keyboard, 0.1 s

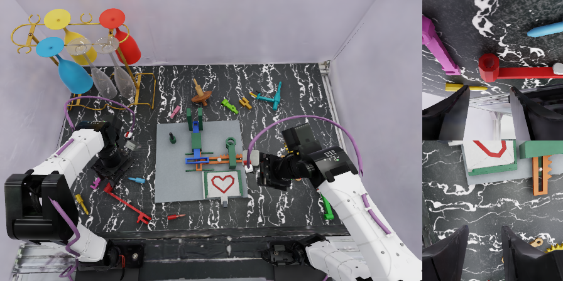R 172 675 148, -52 85 4, 8 0 100, 38. L -341 787 162, -14 97 -22, 86 1 -51, 47. Camera 839, 1 93 37, 100 -1 0

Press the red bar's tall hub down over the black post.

L> a1 f4 s1 x1
